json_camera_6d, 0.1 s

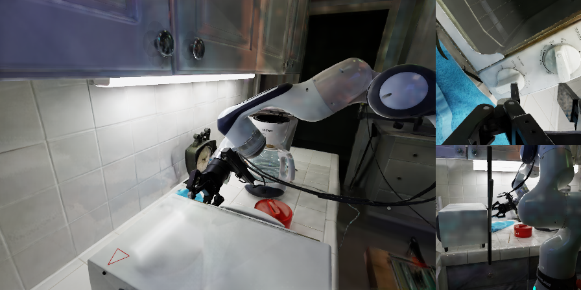R -67 179 597, -43 61 -66, -59 -75 -30, 40. Camera 492, 3 -94 -34
{"arm": {"position": [-0.067, 0.179, 0.597], "rotation": [0.680, -0.263, -0.685, -0.594, -0.745, -0.304], "gripper": 0.040}}

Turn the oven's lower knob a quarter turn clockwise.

{"arm": {"position": [-0.063, 0.192, 0.605], "rotation": [0.542, -0.447, -0.712, -0.742, -0.652, -0.155], "gripper": 0.060}}
